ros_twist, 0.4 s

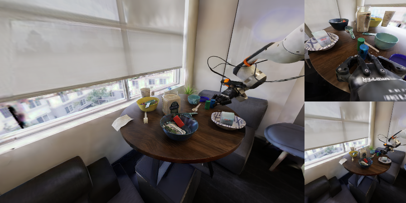R 562 -202 26, 45 79 -41, 87 -49 0, 29. Camera 372 550 348, 69 -62 -38, -69 -72 -7

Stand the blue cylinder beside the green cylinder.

twist: {linear: {x: 0.007, y: 0.000, z: 0.014}, angular: {x: 0.01, y: -0.01, z: 0.00}}
gripper: {position: 0.052}
